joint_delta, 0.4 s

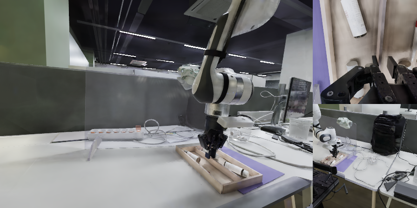R joints -15 23 3 -147 11 171 -21, 421 -104 38, 1 3 -100, 7 100 3, 24. Camera 50 316 290, 91 -40 -10, -40 -92 5

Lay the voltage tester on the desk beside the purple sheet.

R333443662471658423338496
